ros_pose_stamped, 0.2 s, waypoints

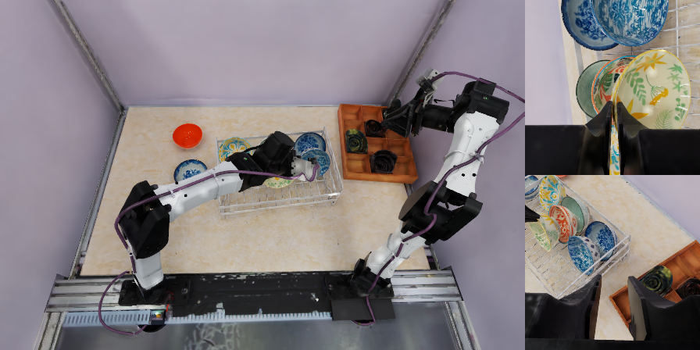R 383 -364 338, 59 74 -32, 78 -63 -2, 30. L 347 -84 190, 54 -55 -64, -76 2 -66, 3. Camera -137 7 924, 51 -3 -86, -3 -100 2
right_pose: {position: {x: 0.3825, y: -0.3641, z: 0.3376}, orientation: {x: -0.735, y: -0.344, z: -0.523, w: 0.259}}
right_gripper: {position: 0.0300}
left_pose: {position: {x: 0.3473, y: -0.0836, z: 0.1898}, orientation: {x: -0.558, y: 0.712, z: -0.423, w: 0.047}}
left_gripper: {position: 0.0030}

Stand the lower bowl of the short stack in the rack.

right_pose: {position: {x: 0.3828, y: -0.3634, z: 0.3378}, orientation: {x: -0.734, y: -0.346, z: -0.525, w: 0.258}}
right_gripper: {position: 0.0304}
left_pose: {position: {x: 0.3534, y: -0.0798, z: 0.1678}, orientation: {x: -0.564, y: 0.711, z: -0.419, w: 0.028}}
left_gripper: {position: 0.0000}
